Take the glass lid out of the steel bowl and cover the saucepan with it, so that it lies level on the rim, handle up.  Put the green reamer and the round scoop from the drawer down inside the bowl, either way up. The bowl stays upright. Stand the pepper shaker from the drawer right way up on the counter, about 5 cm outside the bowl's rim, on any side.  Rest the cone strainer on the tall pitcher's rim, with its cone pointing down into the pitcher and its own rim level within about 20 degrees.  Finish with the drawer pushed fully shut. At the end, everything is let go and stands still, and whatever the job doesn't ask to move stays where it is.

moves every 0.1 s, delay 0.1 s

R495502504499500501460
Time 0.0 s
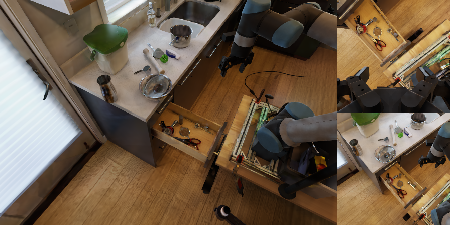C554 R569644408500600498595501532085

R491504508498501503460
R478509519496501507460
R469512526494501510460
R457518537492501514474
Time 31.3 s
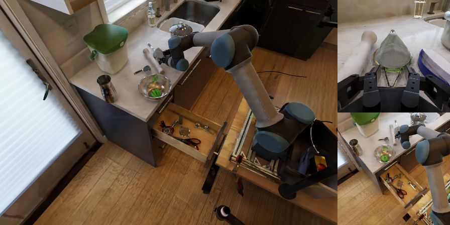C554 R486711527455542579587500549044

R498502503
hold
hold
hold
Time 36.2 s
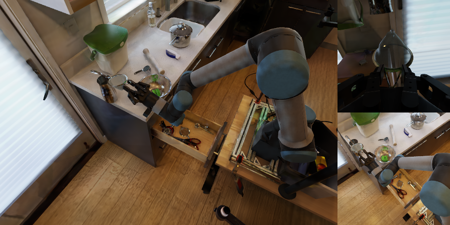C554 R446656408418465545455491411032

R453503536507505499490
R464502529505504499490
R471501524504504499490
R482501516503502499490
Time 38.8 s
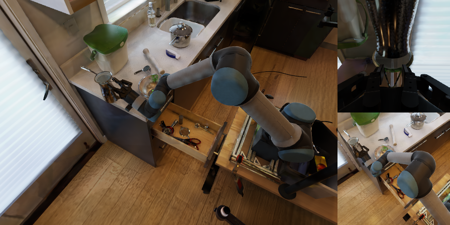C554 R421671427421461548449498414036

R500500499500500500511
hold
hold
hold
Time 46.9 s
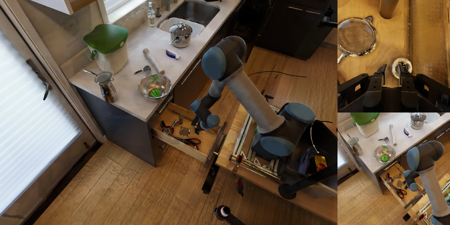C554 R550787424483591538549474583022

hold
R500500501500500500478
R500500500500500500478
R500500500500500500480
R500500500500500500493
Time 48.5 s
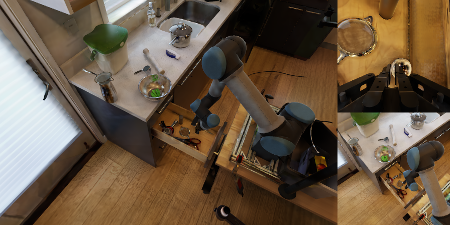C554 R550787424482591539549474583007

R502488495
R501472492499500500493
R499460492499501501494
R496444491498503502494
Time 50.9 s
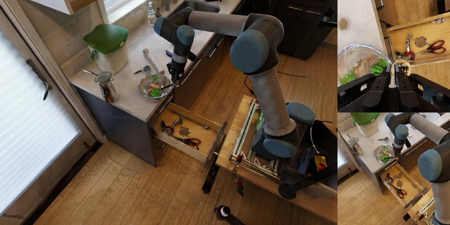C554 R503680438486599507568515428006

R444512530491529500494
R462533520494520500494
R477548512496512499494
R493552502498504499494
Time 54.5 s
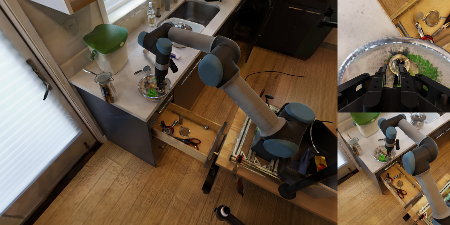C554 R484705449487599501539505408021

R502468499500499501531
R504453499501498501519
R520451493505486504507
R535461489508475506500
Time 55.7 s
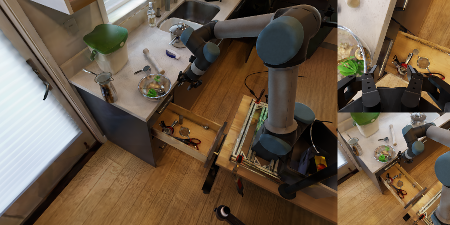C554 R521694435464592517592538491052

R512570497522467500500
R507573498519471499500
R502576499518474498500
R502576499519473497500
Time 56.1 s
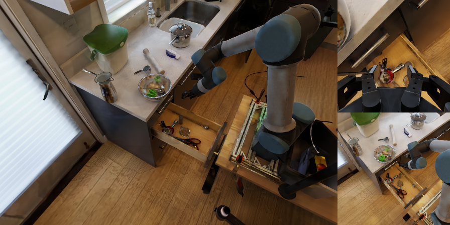C554 R526718434455586525586534539052

R503575499520474497500
R503574499519474497500
R503568498517478497500
R503561498516480497500
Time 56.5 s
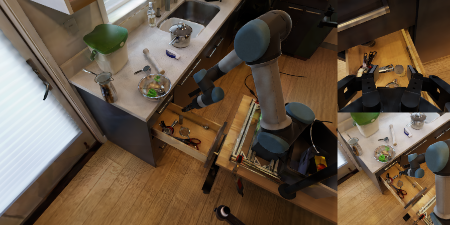C554 R526745434449581529569518571052

R503548498513485498500
R503540498511487498500
R502526499507492498500
R502518499505494498500
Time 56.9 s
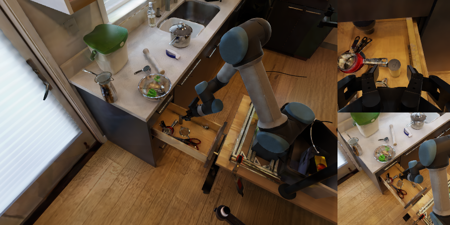C554 R526762433445577532554503584052

R502508500502498499500
R501504499
hold
hold
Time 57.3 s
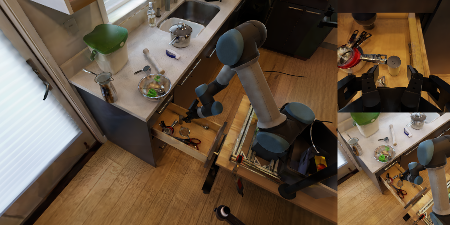C554 R527765433445577533551500586052

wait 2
R498505502
R495510505
R489518509
R486523511
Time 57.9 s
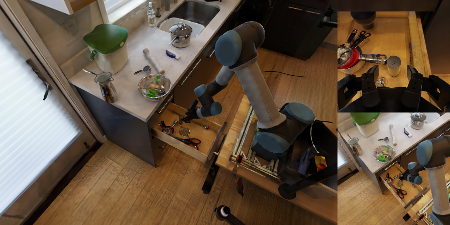C554 R525767434445577533551500586052

R485522510
R487519508
R490512505
R493510504
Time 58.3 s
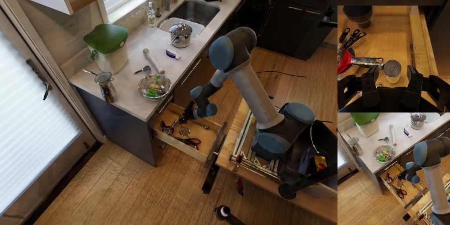C554 R521775438445577533551500586052

R496505502
R498502501
hold
hold
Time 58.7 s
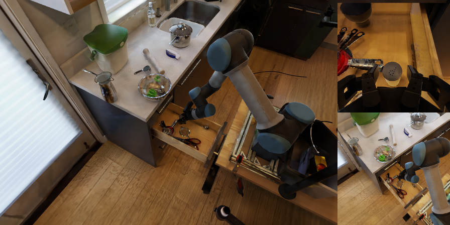C554 R519776438445577533551500586052

hold
R500500500500500500460
R500500500500500500460
R500500500500500500460
R500500500500500500465
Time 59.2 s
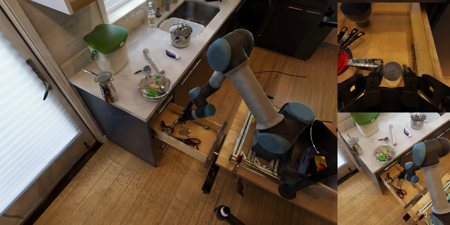C554 R519776438445577533551500586033

R500500500500500500469
R500500500500500500469
R500500500500500500469
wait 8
R500493500
R500486500
R501468503
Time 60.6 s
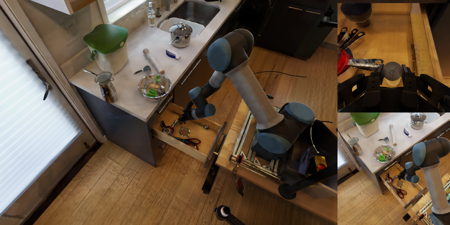C554 R519775438445577533551500586031

R502455505500498500490
R505437510500497500490
R506430512500496500490
R508424515500496500490
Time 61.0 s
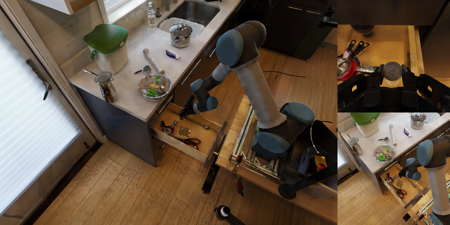C554 R521759440445577531549501587031

R508424515500496499490
R509424516500496499490
R508425517501496500490
R508425521501496501490
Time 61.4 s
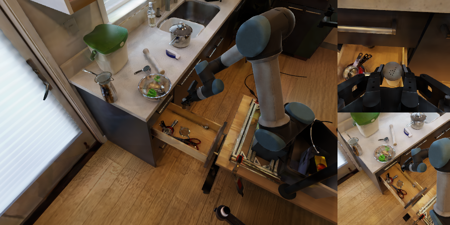C554 R524733445444578528545500589031

R507425524501495501490
R507426528500495501490
R506427529501495501490
R493434534501496501490
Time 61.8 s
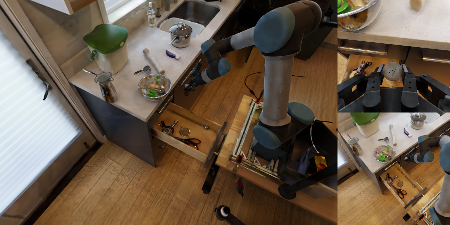C554 R526707453442578524539501592031

R481439538501496501490
R458462539501496501490
R445482536
R439503530
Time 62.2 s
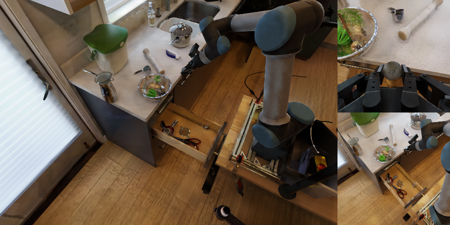C554 R518688466440577522535500594031

R444508526
R461518517500501500490
R474524511
R490524504
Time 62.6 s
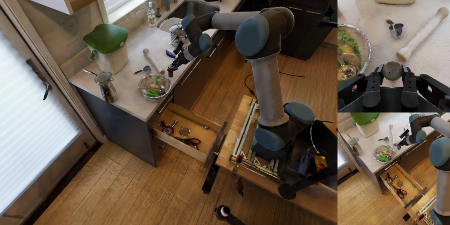C554 R500692475440577523535500594031

R495519502
R500512500
R500510500
R500505499
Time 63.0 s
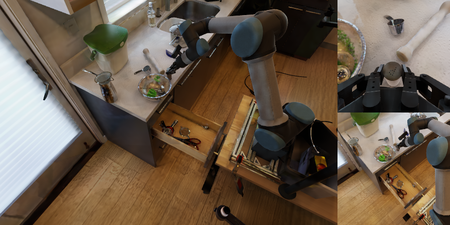C554 R498698476440577523535500594031

R500503500
hold
hold
hold
R500501500500500500524
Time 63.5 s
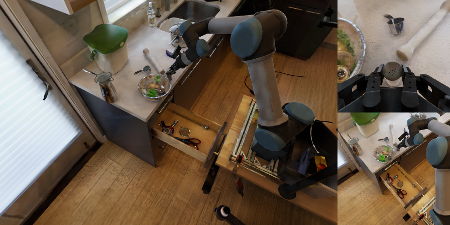C554 R498699476440577523535500594031

R500501500500500500524
R500501500500500500524
R500501499500500500517
R500501499500500500505
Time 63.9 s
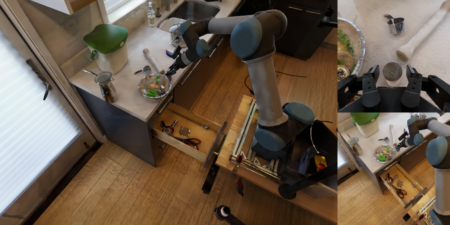C554 R498699476440577523535500594052

hold
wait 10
R505496499
R510492497
R523483490
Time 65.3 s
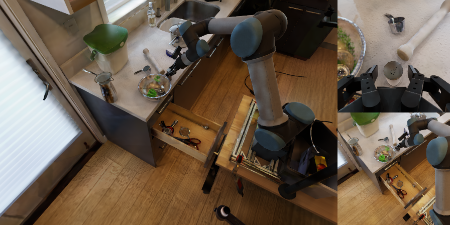C554 R498699475440577523535500594055

R533476485499500500500
R539481465495502498500
R537491451491503495500
R533503436489505492500
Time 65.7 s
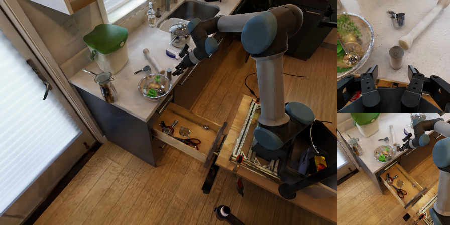C554 R510693467442579520537503593055

R530507435489504491500
R528511432489504491500
R527511433489503491500
R527512433489503490500
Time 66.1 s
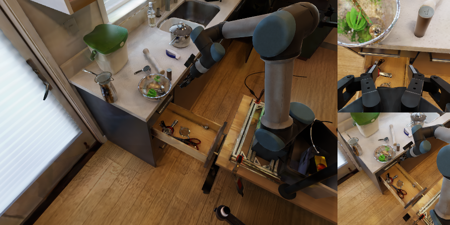C554 R521697443452587511542512590055

R528513433489503489500
R529517434490503488500
R529519435490502488500
R530524437491502487500
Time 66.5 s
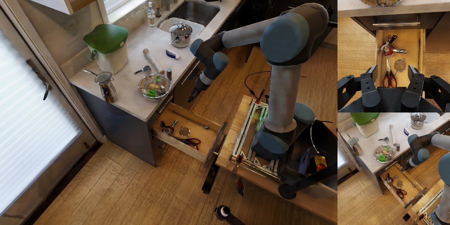C554 R531703419465594501548517586055

R530527439491501487500
R531533442493501486500
R531536444493500485500
R532541447494500484500
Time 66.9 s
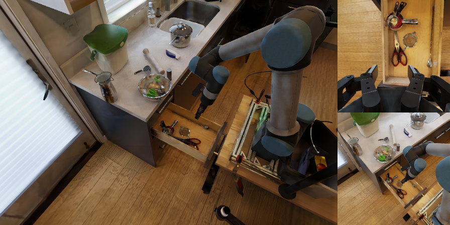C554 R542713397481598491552518584055

R532545450494500484500
R533549454495499483500
R533551455496499483500
R531550458498497483500
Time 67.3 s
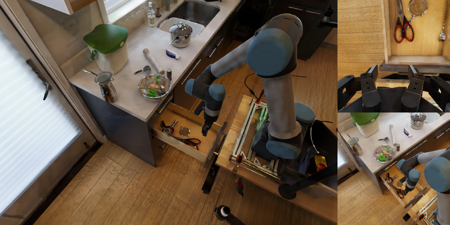C554 R554729380501599484554512583055

R530549459499496484500
R525544467500496487500
R522541474500497489500
R514535485500498493500
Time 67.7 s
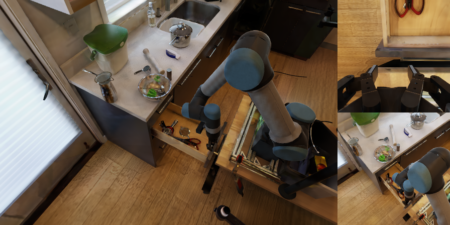C554 R564746366521596484552503585055

R510532491500499495500
R505523496
R503516498
R501507500
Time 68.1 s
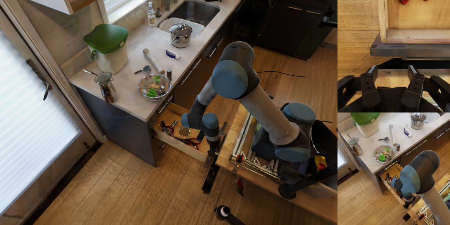C554 R568756362526595484551500586055

R500503500
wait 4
R501503499
R503506498
R504509498
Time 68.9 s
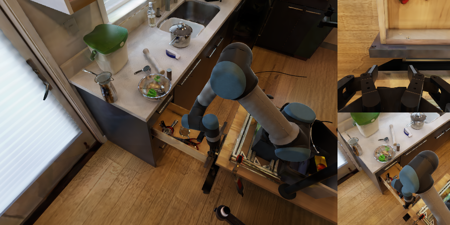C554 R569758362526595484551500586055

R504510498
R502511498
R501511499
R500511499
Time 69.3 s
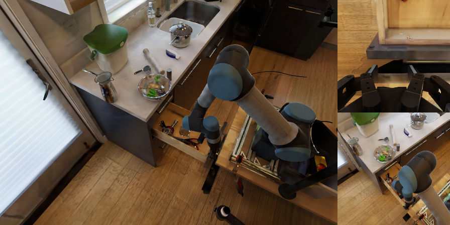C554 R570762361526595484551500586055

R500511500
R497509502
R495506504
R485503509501500502500
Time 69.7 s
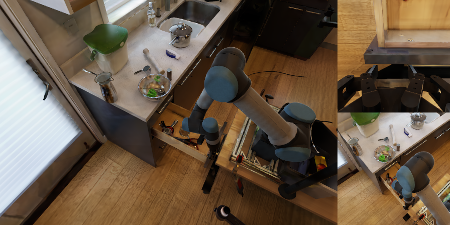C554 R569765362526595484551500586055

R478502513502500504500
R465503521506499510500
R458504525509499514500
R448504531513499522500
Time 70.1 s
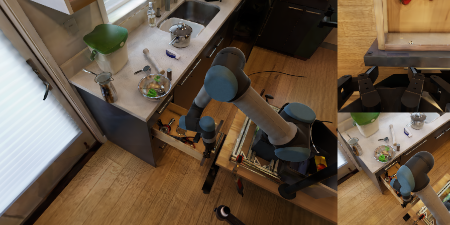C554 R561766366520597488551500586055

R443503534515499527500
R440501536517499530500
R440501536518500530500
R441501535518500529500
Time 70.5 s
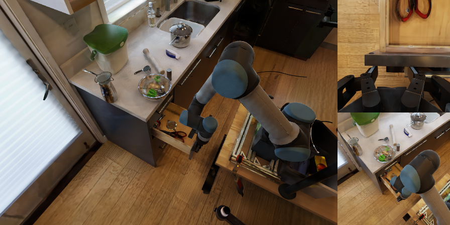C554 R542768378488599506550501587055

R442500535518500529500
R443499534517500528500
R444499534516501528500
R444500533513501524500
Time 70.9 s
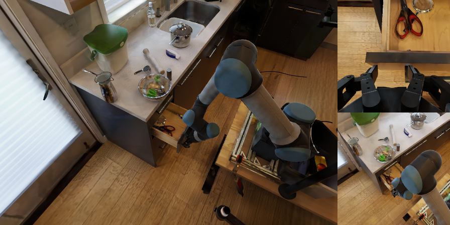C554 R521768390455585526550500587055

R445500533511501520500
R446499533508501513500
R447499532505500508500
R451499530502500504500
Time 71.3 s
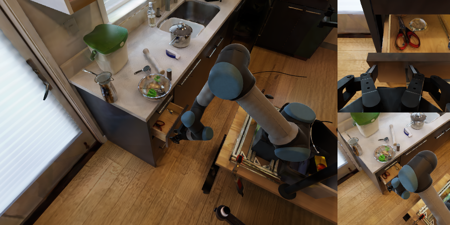C554 R502769401438569537551500586055

R455499528
R462499524
R465499522
R472499517
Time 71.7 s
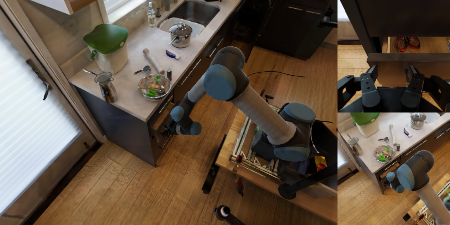C554 R487768410436567537551501586055

R475499515
R482500511
R485500510
R490500507
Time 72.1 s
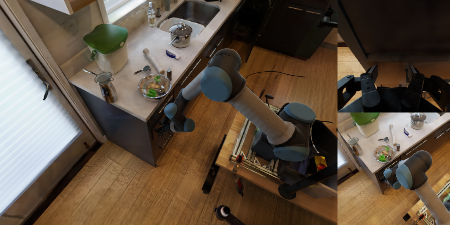C554 R479768415436567537551501586055

R492500506
R494500504
R495500504
R497500503
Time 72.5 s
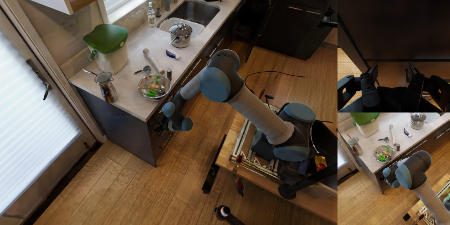C554 R476768416436567537551501586055

R498500502
hold
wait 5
R504496499
R508492496
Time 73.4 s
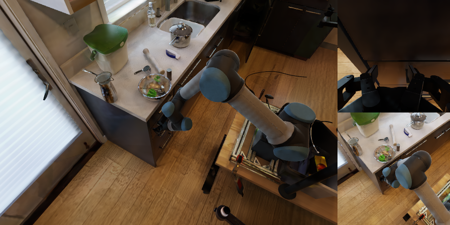C554 R476768416436567537551501586055

R521481489
R529473483
R537466478
R536466478
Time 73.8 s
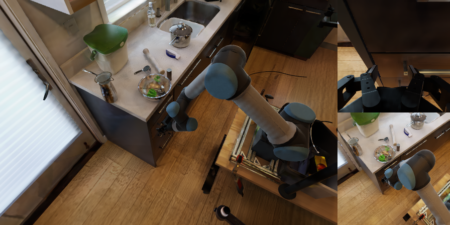C554 R484762412436567537551501586055

R531470482
R525475485
R516483490
R511487493
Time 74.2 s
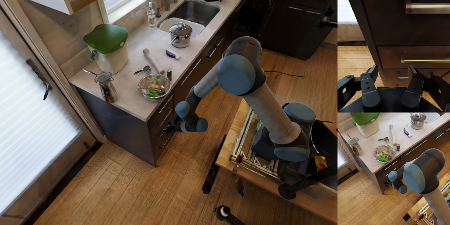C554 R495753406436567537551501586055

R504493497
R501495499
R499498500
R499498500
